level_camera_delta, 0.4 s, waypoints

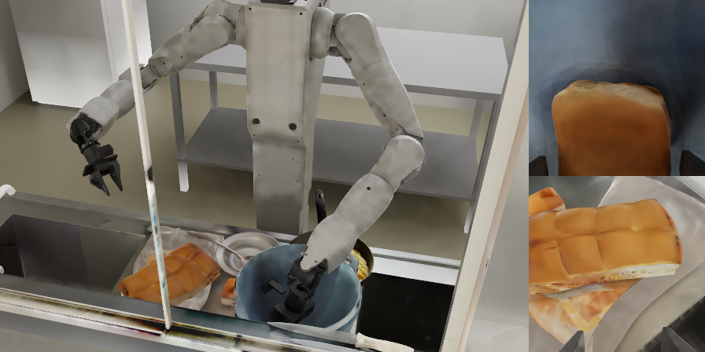R -445 1059 1476, 52 58 -63, -77 0 -64, 40. L 60 1270 1134, -22 98 2, 63 13 76, 69. Base. Head 0 56. Camera 1342, 0 56 83, 100 0 0

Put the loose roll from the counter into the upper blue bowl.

R500500500500500500501 L499359499498499500501 B500500500 E500501
